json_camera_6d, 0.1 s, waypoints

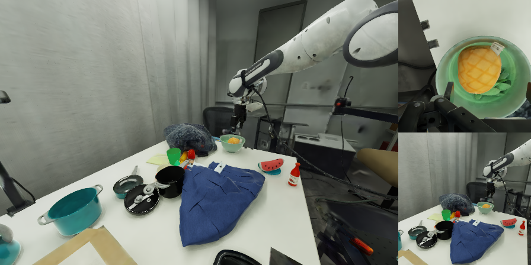R 243 -14 807, 0 92 39, -70 28 -65, 88. Camera 410, -1 -94 -33
{"arm": {"position": [0.243, -0.014, 0.807], "rotation": [0.709, 0.277, -0.648, -0.705, 0.277, -0.653], "gripper": 0.088}}

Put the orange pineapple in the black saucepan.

{"arm": {"position": [0.241, 0.004, 0.826], "rotation": [0.663, 0.330, -0.672, -0.748, 0.245, -0.618], "gripper": 0.088}}
